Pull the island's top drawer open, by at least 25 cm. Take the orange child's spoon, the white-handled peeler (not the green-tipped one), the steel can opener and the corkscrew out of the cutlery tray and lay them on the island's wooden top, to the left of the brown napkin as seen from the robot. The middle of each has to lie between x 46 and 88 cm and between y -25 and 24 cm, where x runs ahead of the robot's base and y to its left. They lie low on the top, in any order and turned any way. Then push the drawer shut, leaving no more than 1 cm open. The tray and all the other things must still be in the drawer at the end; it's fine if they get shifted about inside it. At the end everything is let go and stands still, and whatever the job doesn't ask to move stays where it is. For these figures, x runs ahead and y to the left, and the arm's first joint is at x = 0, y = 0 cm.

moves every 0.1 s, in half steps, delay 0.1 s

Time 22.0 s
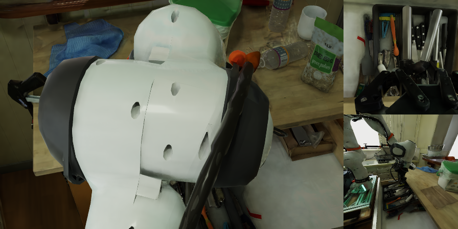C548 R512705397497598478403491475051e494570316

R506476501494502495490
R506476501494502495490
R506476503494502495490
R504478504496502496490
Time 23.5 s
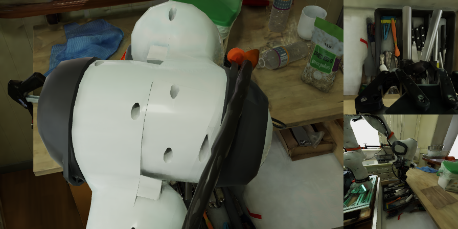C548 R510701399500597476403494477051e493570317

R389498606494500482490
R370504627492502479490
R362510642490502477490
R360516648488502477490
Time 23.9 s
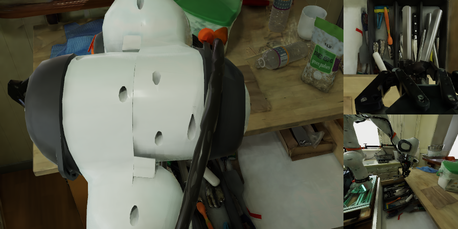C548 R494698411507597476403501477051e489572324

R362520652488502475490
R365522654488502475490
R376528645488502477490
R385536636490502479490
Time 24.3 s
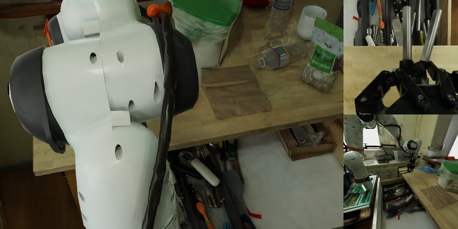C548 R470695432519594472403514478051e477582342

R413558614491502485490
R436576596493500491490
R464588569494500495490
R482590550494500499490
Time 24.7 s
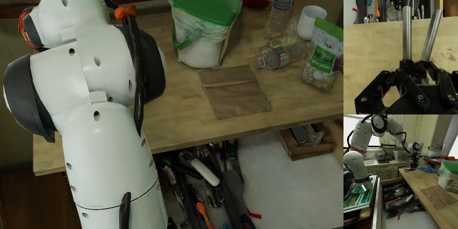C548 R459699444526592471404520478051e470593355

R491580531494500501490
R494570519
R495552514
R495540510
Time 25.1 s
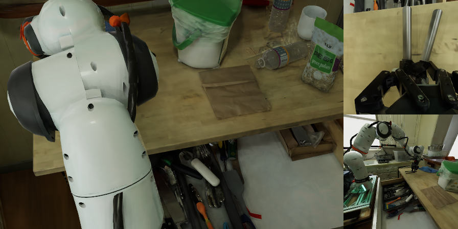C548 R458707448528591469405522478051e467600360

R495532510
R495530508
R497532508496500504520
R497532506496500504520
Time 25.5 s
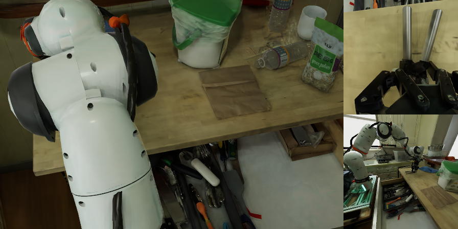C548 R458708448528591470405522478051e467601361

R495516506497500506520
R494498504499500506512
R498458498499498508500
R501426490499496508500
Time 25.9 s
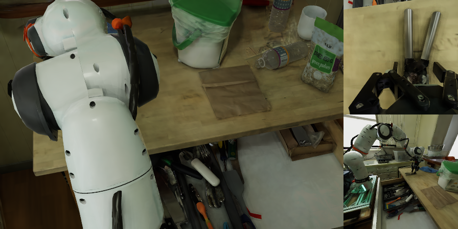C548 R458709450527591469405521479071e468601362

R528426455499494512494
R554438425499492514494
R590466384499492514490
R614488358501490516494
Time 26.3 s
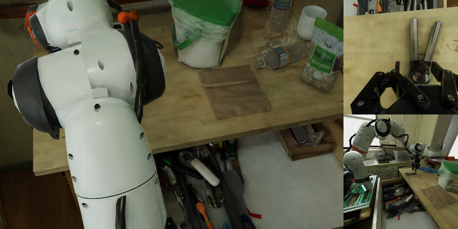C548 R463700447525592469404518477064e471595358

R627504343503490516500
R632508332505488516500
R630510326507488515495
R626508327509486515495
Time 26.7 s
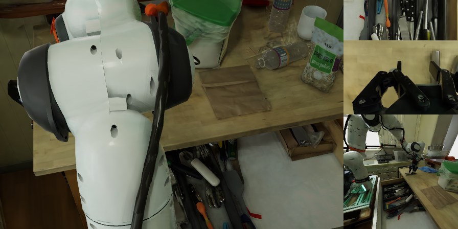C548 R482699430520593468404513475058e480583345

R622516329509486517489
R618522333509486517494
R610556348509488517489
R599586363511488517494
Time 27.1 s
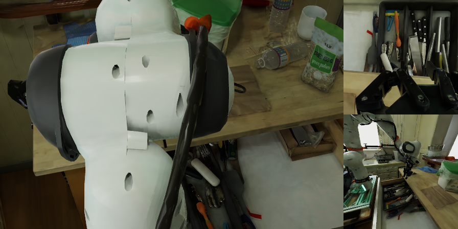C548 R505702407516594470404507471045e489574329

R582620383511486517490
R572642398509486517494
R559638417509488513490
R552632431507490511494
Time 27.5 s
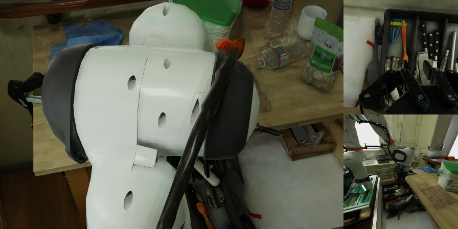C548 R518718393511596473405502468034e493573326

R536602451505492510500
R525574466505494508500
R512542481504496506500
R503520490506496505500
